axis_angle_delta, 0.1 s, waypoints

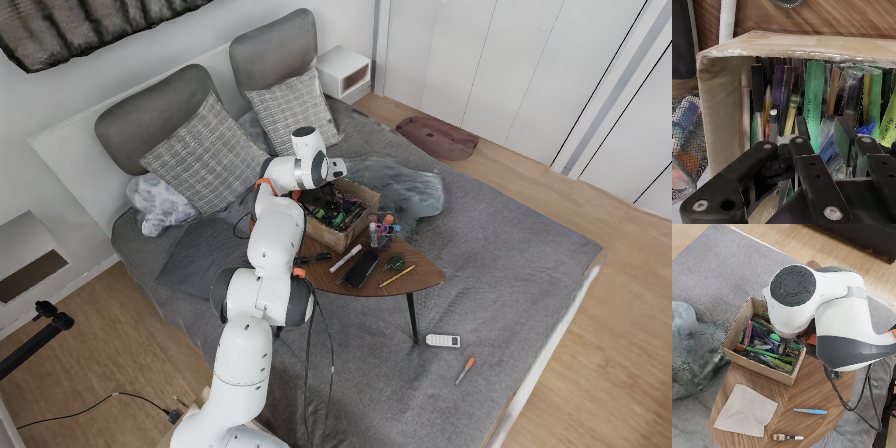R 721 215 101, 8 -21 -97, 0 98 -21, 26. Camera -7 -262 1094, 54 34 -77, 53 -85 0

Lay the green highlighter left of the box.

position: 0.2 -0.4 -0.2; rotation: 0.09 -0.99 -0.14 1.5; gripper: 2.6
